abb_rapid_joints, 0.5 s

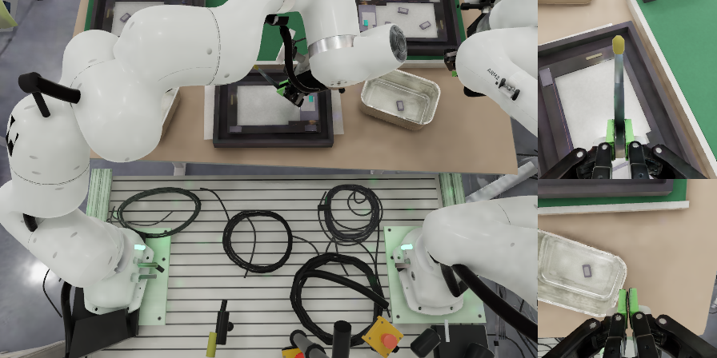R joints 8 -39 -10 -157 -8 129 5, 381 -426 160, 18 0 -98, 0 -100 0, 0. L joints -38 32 -29 -91 39 87 -147, 379 -28 83, 20 57 -80, 94 -33 0, 8. Camera -144 10 973, 31 0 -95, 0 -100 0
T_ROB_R: MoveAbsJ [7.5,-38.9,-9.8,-156.9,-7.8,129.0,4.8], vmax, fine, tool0;
T_ROB_R: g_MoveTo 0.3;
T_ROB_L: MoveAbsJ [-38.5,31.6,-29.1,-90.5,39.0,86.6,-147.2], vmax, fine, tool0;
T_ROB_L: g_MoveTo 8.2;

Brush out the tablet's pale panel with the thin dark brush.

T_ROB_R: g_MoveTo 0.2;
T_ROB_L: MoveAbsJ [-38.0,31.5,-29.3,-92.2,39.1,88.1,-147.8], vmax, fine, tool0;
T_ROB_L: g_MoveTo 0.0;
